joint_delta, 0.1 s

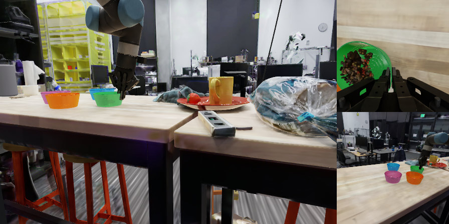R joints -207 -70 114 -127 -79 -32, 527 -65 43, -1 23 -97, 6 -97 -23, 3. Camera -182 -552 131, 91 37 -19, 38 -93 -1

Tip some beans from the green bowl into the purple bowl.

R500500500500500500499
